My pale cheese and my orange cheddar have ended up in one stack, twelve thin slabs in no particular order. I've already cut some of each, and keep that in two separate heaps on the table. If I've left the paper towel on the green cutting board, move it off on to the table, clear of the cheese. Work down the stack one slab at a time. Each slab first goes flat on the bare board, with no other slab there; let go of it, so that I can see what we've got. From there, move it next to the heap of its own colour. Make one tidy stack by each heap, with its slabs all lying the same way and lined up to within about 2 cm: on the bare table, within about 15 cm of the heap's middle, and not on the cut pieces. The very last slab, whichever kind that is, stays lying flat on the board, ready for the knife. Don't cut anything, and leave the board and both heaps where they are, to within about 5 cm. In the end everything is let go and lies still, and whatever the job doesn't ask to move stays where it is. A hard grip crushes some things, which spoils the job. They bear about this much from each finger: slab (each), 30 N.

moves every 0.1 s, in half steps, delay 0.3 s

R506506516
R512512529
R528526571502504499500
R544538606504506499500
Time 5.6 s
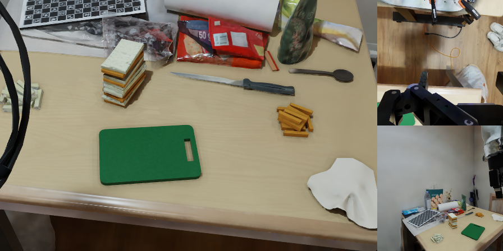C549 R436595326494598480400495502088e446517221

R561548642505510496500
R571554663505512496500
R572558674505514496500
R573560678505514496500
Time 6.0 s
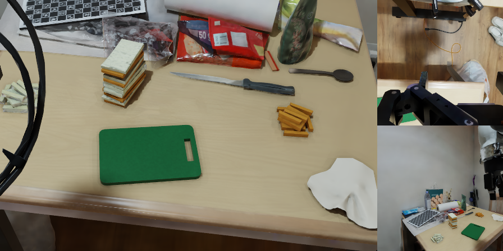C549 R439599334494598483400495504088e447515228

R575560680505516493500
R573558681506518492500
R573558681508520494500
R572558680508520494500
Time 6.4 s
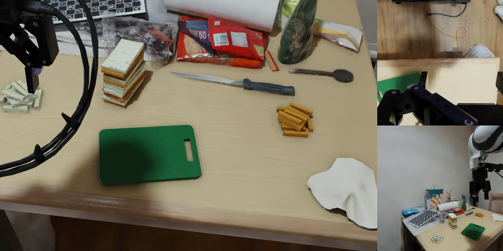C549 R448608357494599487401496511088e447513249

R573558681508520494500
R573558681509520492500
R574558683509520492500
R574558683508518494500
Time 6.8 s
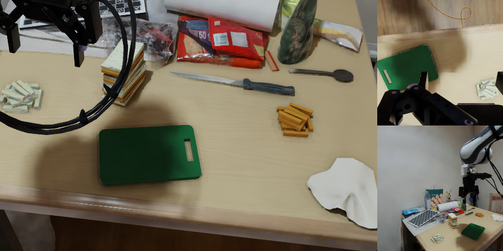C549 R458617381495600492402497519088e450516271

R570554671506516492500
R565550662505514493500
R556542638503512495500
R547534619503510495500
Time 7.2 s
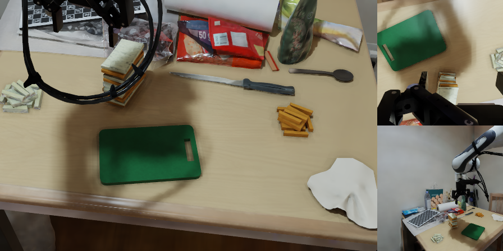C549 R467626404497600497404498527088e453525291

R537522589500508497500
R530510564499506498500
R521500540
R515492524
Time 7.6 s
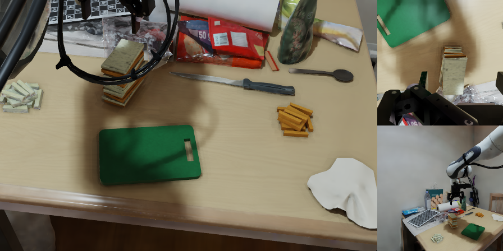C549 R474634422499600500405499531088e455537306

R510490512
R508490506
R508492504
R508492501
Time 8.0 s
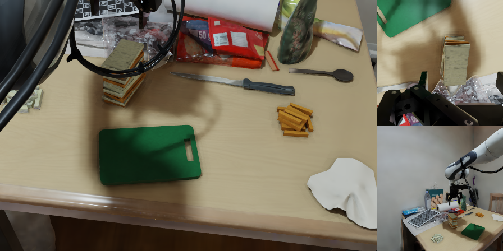C549 R476636428499600501405499532088e457543312

R507494502
R506498501
hold
hold
